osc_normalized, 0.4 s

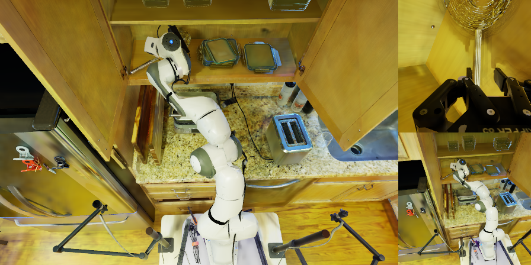R 296 -779 550, 25 -60 -76, -47 61 -64, 37. Camera 126 175 1414, -1 -51 -86, -100 3 0

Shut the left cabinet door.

[-0.122, 0.505, 0.192, 0.004, -0.326, -0.378, -0.12]
